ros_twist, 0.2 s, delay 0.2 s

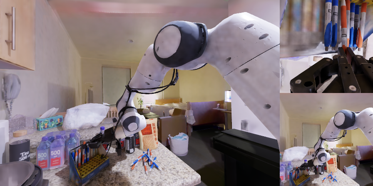R 721 137 146, 54 77 -33, -83 55 -6, 9. Camera 113 326 417, 70 -71 1, -71 -70 -2

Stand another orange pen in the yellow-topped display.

twist: {linear: {x: -0.007, y: -0.001, z: -0.004}, angular: {x: -0.01, y: 0.01, z: -0.01}}
gripper: {position: 0.000}
